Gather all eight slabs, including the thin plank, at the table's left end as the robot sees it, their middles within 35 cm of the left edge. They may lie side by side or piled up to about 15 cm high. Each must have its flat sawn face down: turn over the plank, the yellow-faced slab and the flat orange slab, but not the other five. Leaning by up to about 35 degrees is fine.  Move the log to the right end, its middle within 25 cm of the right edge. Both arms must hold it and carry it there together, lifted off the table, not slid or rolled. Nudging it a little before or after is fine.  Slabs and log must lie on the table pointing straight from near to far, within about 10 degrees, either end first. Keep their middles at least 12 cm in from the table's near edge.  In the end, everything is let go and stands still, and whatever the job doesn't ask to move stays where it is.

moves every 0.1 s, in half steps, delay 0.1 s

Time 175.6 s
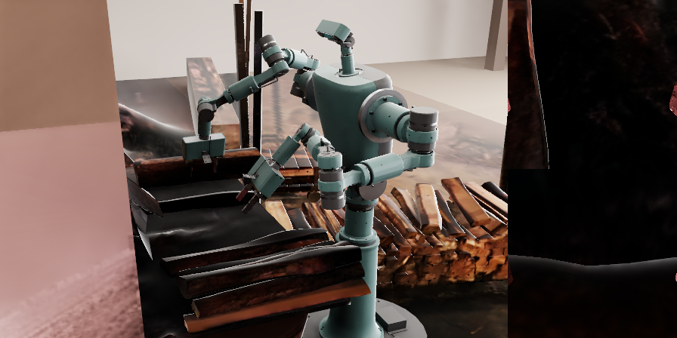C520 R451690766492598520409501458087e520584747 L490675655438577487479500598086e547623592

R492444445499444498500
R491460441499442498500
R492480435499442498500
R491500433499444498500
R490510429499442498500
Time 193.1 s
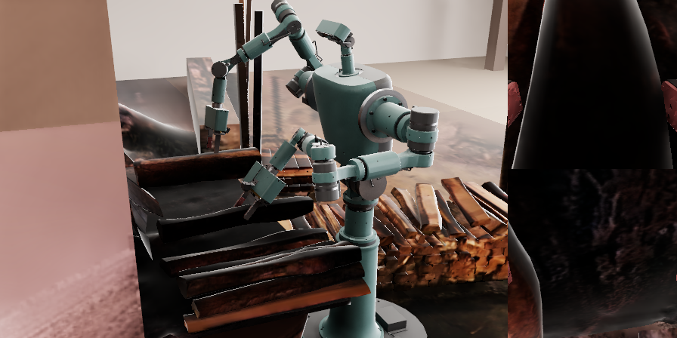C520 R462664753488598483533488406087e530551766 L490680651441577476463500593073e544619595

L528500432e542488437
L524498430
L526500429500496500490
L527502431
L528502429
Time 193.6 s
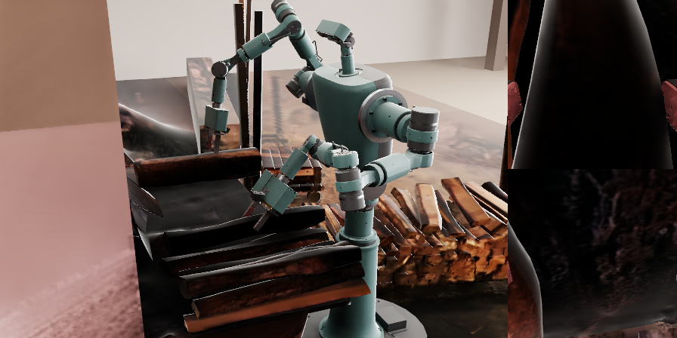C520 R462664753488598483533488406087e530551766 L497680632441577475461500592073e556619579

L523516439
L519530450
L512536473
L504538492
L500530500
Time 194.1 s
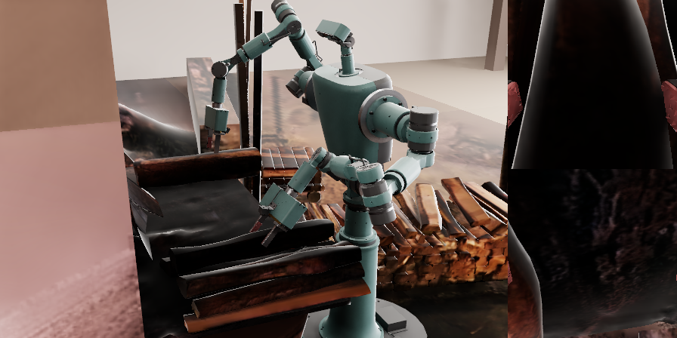C520 R462664753488598483533488406087e530551766 L502686620441577475461500592073e569623569

L501524502
L501512502e498498501
L502504499e499492498
hold
hold
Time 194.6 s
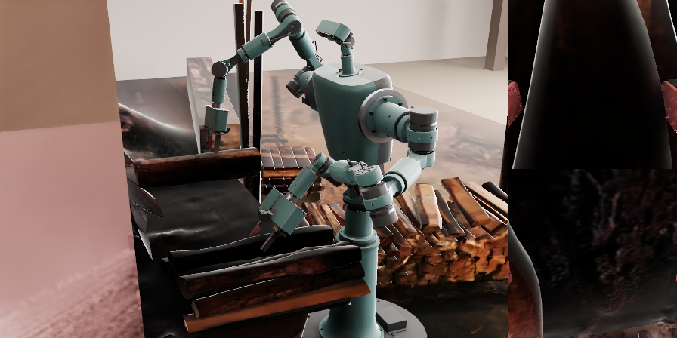C520 R462664753488598483533488406087e530551766 L502689620441576475461500592073e568624569

hold
hold
L501502502502500499514
L501502502502500499514
L500500500500500500510
hold
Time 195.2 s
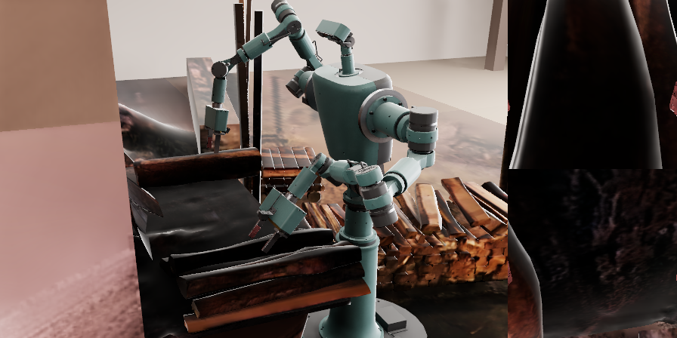C520 R462664753488598483533488406087e530551766 L502690620441577475461500592087e568624569

hold
hold
L500466500
L500434500
L505422503
L512418506
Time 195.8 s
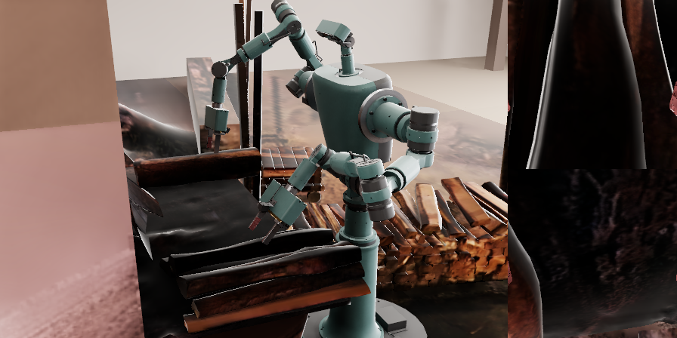C520 R462664753488598483533488406087e530551766 L502681620441577475461499592087e568618569

L527420509
L538418513
L542420515
L545420518e502424509
L526456510e502450506
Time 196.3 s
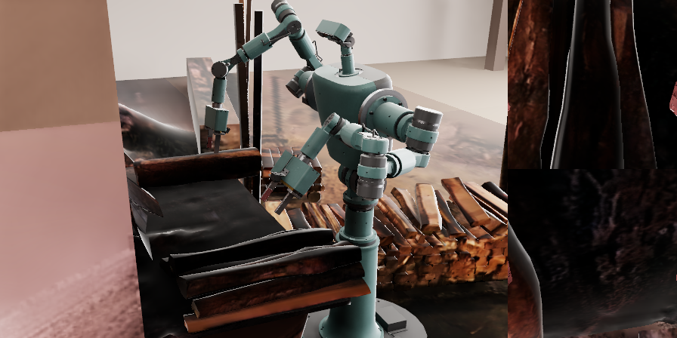C520 R462664753488598483533488406087e530551766 L512660624441577475461499592087e568605569

L503488500
hold
hold
hold
hold
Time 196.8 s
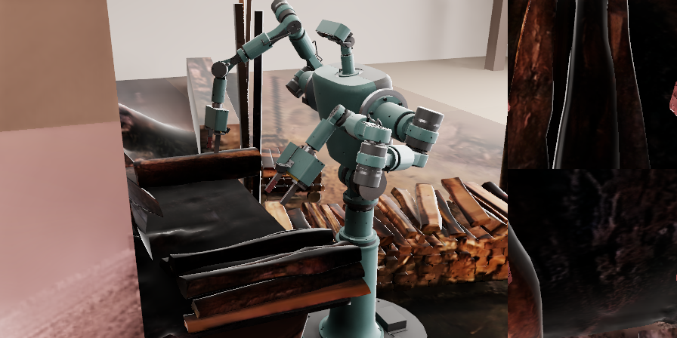C520 R462664753488598483533488406087e530551766 L513656624441577475461499592087e568599570

hold
hold
hold
hold
hold
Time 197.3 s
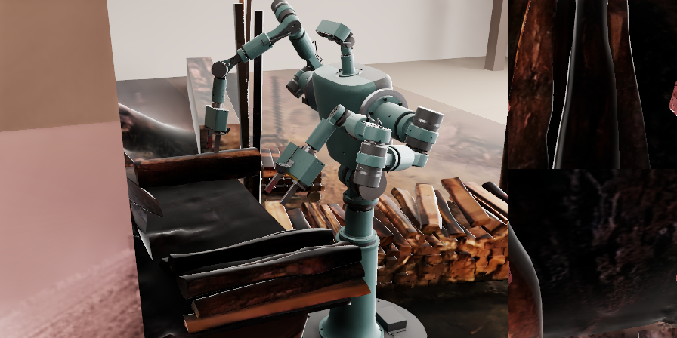C520 R462664753488598483533488406087e530551766 L513656624441577475461499592087e568599570

hold
hold
hold
hold
hold
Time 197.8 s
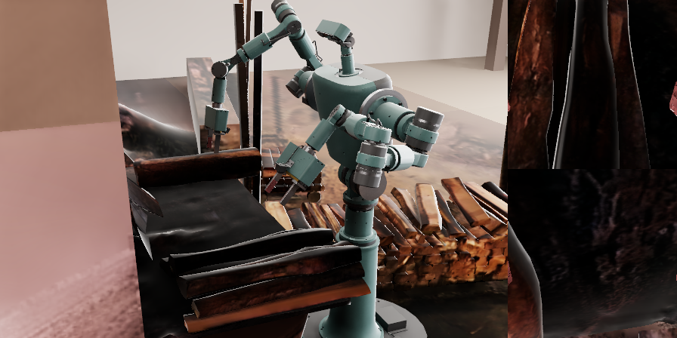C520 R462664753488598483533488406087e530551766 L513656624441577475461499592087e568599570

done
